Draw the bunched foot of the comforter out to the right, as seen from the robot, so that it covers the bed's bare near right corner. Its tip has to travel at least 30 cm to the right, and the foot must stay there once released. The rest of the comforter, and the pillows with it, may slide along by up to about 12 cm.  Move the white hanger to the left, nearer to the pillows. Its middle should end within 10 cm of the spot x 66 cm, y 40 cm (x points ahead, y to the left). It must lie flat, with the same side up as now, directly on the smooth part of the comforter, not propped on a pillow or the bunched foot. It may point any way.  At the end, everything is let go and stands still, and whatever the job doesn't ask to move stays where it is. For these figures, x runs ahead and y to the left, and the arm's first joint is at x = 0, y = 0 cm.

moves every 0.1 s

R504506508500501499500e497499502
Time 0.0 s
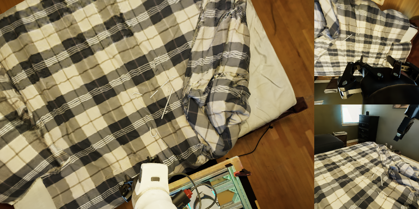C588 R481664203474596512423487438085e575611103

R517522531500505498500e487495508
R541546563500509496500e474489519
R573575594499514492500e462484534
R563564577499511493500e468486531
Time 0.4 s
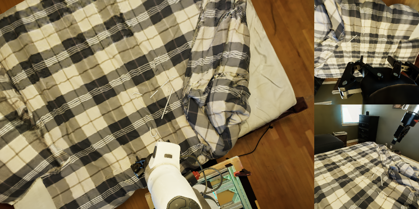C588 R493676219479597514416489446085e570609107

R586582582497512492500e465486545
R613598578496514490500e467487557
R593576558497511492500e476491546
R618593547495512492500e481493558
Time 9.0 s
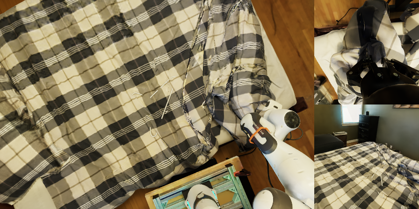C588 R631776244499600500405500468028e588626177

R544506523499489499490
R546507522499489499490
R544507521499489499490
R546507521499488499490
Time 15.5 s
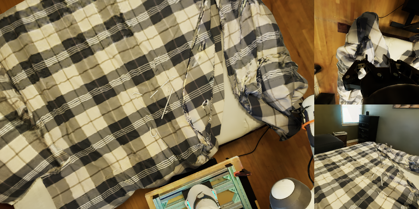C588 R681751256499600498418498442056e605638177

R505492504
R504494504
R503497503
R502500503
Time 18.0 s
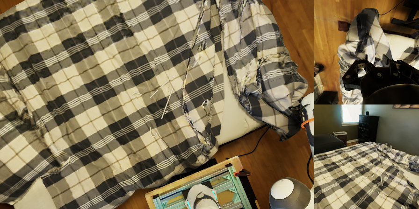C588 R678750261499600500416500445056e604638178

R446516530499509499500e480497515
R435518533499511499500e475495517
R426520534499512499500e471494517
R418521532499514499500e468493517
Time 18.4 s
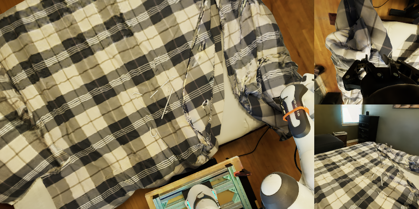C588 R659756273499600500412499453056e598638184

R411522529499515499500e465493517
R404523525499516498500e462492516
R398524520499517498500e459491514
R394524515499518498500e457490512
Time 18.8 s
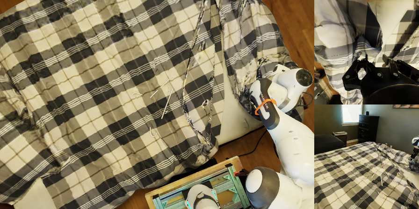C588 R633763284498600500406499465056e589638189

R391523508499518498500e455490510
R390521500499518498500e453489507
R390520492499519498500e452488504
R391519484499519498500e452487501
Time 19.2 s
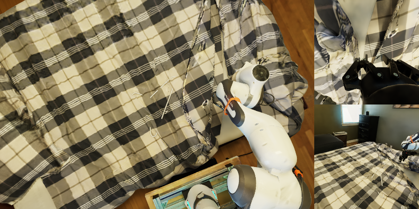C588 R593772289498600500401498484056e574638195

R394517477499519498500e452487498
R398515470499519497500e453486495
R403513464499518497500e454485492
R410511459499518497500e455485489
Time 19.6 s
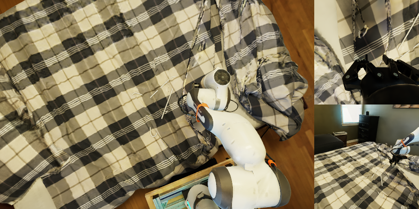C588 R562779286498600500400498500056e562638196

R417509455500517497500e458484486
R426507452500516497500e461484484
R435505450500515497500e464484483
R443504450500514497500e467485482
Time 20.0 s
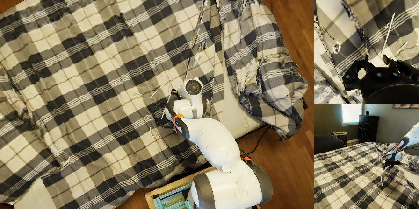C588 R531786274497600499402498518056e549637195

R452502452500513497500e470485482
R461500455500512497500e474486482
R470499459500510497500e478486483
R479497464500508497500e483487483
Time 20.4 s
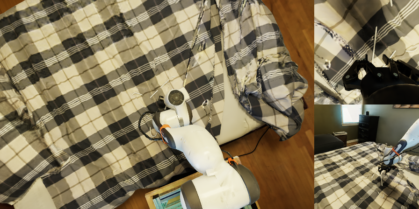C588 R516789264498600499404498528056e541637193

R488495471501507497500e487487485
R497494478501505497500e492488487
R504492484501503497500e496488488
R509491488500502497500
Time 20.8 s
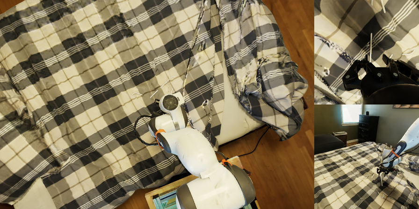C588 R510790259498600499406498533056e538636191

R510491490500501497500
R510491490
R509492489
R509492489
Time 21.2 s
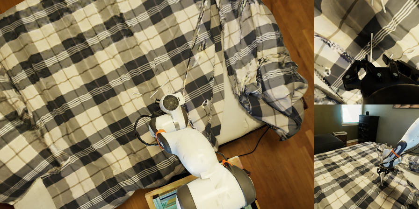C588 R511789259498600499406498534056e538635191

R508492490
R505493492
R502496495
R501499498
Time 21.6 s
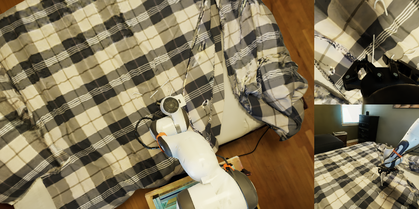C588 R512787256500600500406500534056e538633189

hold
R500502502
R500502502
R500502502
R499502502
R499502502
R499502502
R499502502
R499502502
R499514502500500500470
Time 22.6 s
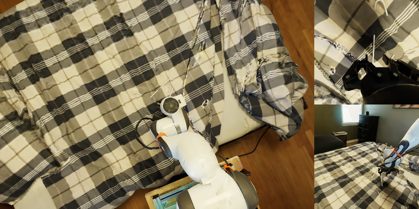C588 R513787256500600500406500534056e538633188

R498526502500500500470
R497535502500500500473
R496537504501500500482
R496534506502500501491
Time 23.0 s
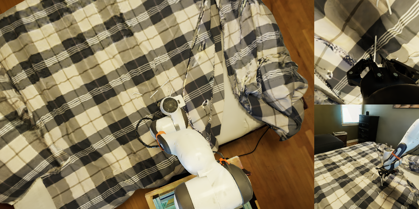C588 R513795255501600498406502534027e536638192

R496524507
R496519507
R496515507
R496514506
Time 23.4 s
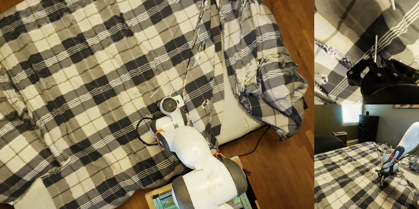C588 R512800256501600498406501534026e535642195

R496514505
R497514505
R496513504
R496513504
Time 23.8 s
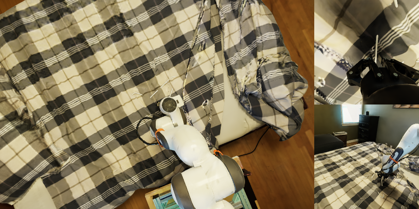C588 R512803256501600498406501534026e535645196

R496510504
R497508504
R497505504
R497503504
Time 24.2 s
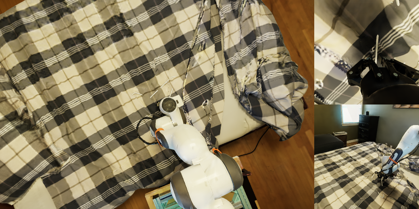C588 R512805256501600498406501534026e534646197

R497502504
R497502504
R498503503
R499503501
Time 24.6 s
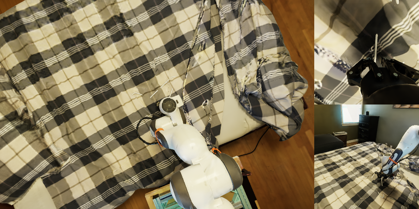C588 R511805257500600500406500534026e534647197

R499502501
hold
hold
hold
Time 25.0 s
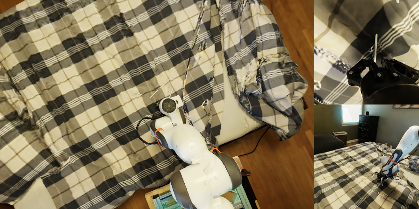C588 R511806257500600500406500534026e534647198

R500499500500500500474
R501499500500500500474
R501500499500500500477
R501500499500500500486
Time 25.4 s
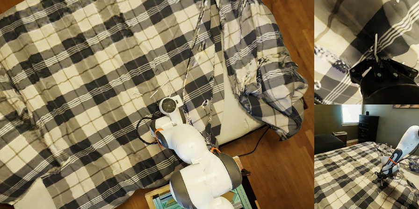C588 R511806257500600500406500534007e534647198

R501500499500500500494
R501500499500500500494
R501500499500500500494
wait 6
R501499499
hold
R499492499
R497485499
R489473498
R480461496
R468459493499498499494
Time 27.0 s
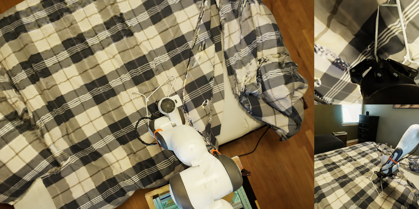C588 R508802258499600502406499534007e533645196

R460460489498497499494
R464468488497497499494
R462477488497496500494
R461484490497495500494
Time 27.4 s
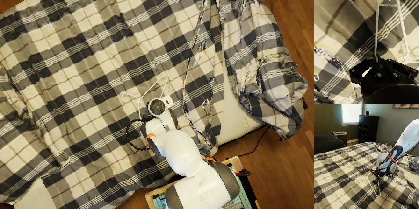C588 R496794256499600501404499530007e529640191

R464488492497496500494
R459491494497495500494
R455492495497494500494
R458494496498494500494
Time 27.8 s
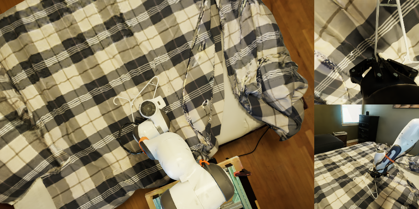C588 R485792253498600500403498524007e526640189

R455497496498494500494
R453500496497493500494
R457501497497494500494
R455501498497494500494
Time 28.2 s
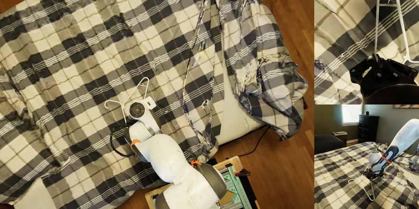C588 R473791251498600500402498518007e522642188

R453501499498493500494
R457501499498494500494
R454501498498493500494
R452501498497493500494
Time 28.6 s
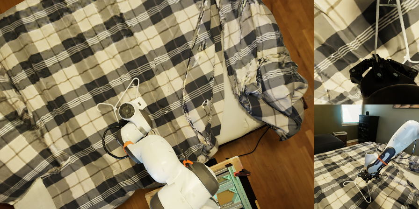C588 R461792250497600499401497511007e517645187

R456501499497494500494
R453500499498494500494
R452501499498494500494
R456501498498494500494
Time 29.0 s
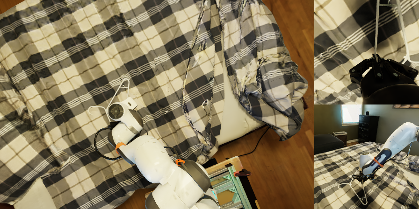C588 R450791249496600498400496505007e514649187

R453502498498495500494
R451504498498495500494
R455504499498496500494
R454510499498497499494
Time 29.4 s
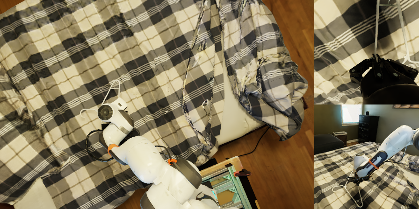C588 R438792247496600498400496500007e509654186

R456514499498498499494
R459515500
R468512501
R475513502
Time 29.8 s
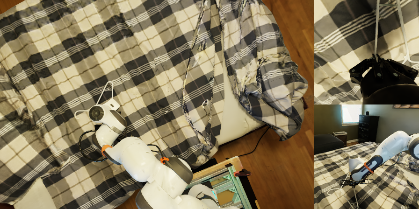C588 R427796245496600497400496498007e504662186

R481513503
R483513503
R485512502
R486510501
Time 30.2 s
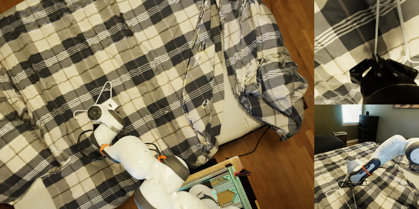C588 R423801246496600497400496498007e502669186

R487508501
R487507501
R488506501
R488506500
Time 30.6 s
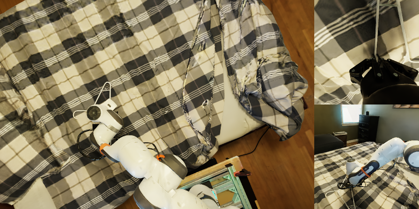C588 R421804245496600497400496498007e501672186

R490503500
R492501500
R493499501
R493498501
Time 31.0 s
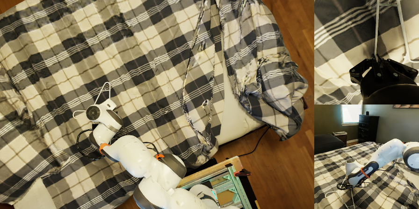C588 R421805245496600497400496497007e500674186

R494498501
R495499500
R496499499
R498500499
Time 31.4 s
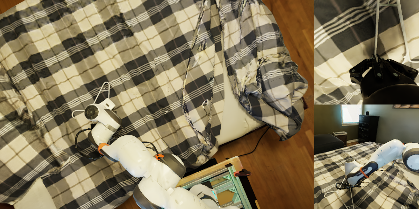C588 R419804246497600496400497498007e500676186

hold
hold
hold
R501498500500500500539
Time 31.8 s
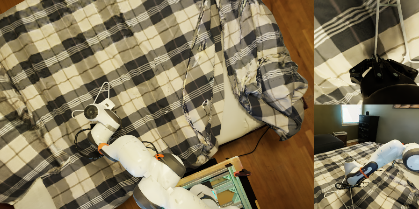C588 R419805246497600496400497498008e500676186

R501497500500500500539
R501487499500500500537
R502477499499500500528
R505457497499500500520
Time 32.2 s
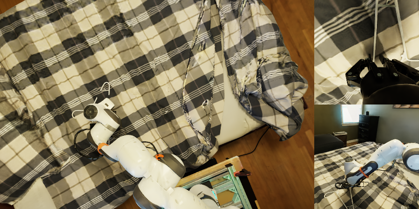C588 R418802246496600497400496498038e500674186

R509438494499500500511
R518426486
R528420478
R529440477
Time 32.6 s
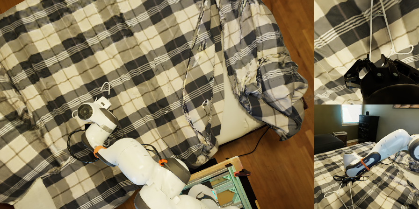C588 R418784247495600497400495498046e503662184

R527463478
R522484482
R517496485
R513500489
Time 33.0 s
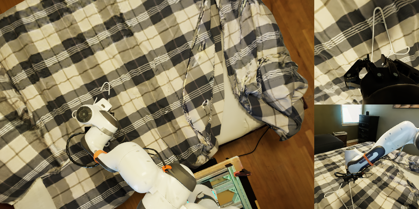C588 R422778243497600496400497497046e506653182

R510499492
R508497494
R506497494
R504499495
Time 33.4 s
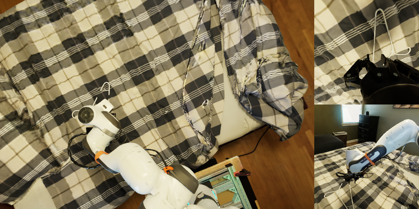C588 R424777242497600496400497498046e507651182

R501501496
R499502498
R498502499
R498502501
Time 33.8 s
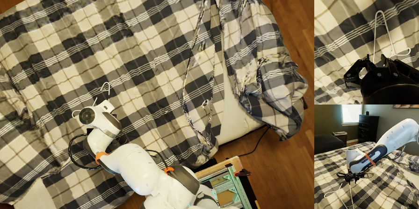C588 R424777241497600496400497498046e507650182

R498501501
R498501502
R498501502
R498501502
R498501502
R498501502
R498501502
R498501502
R499501502
R499502501
R499502501
R499502501
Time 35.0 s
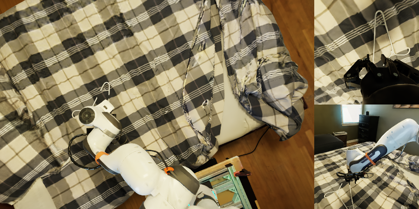C588 R424777242496600496400496498046e507650182

R500502500
hold
hold
hold
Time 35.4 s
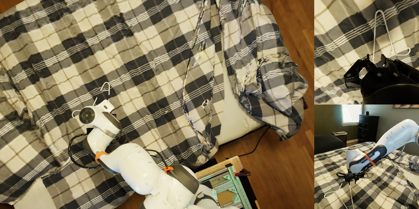C588 R424777242496600496400496498046e507651182

hold
hold
hold
hold
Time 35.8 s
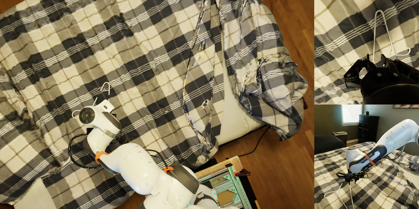C588 R424777242496600496400496498046e507651182

done
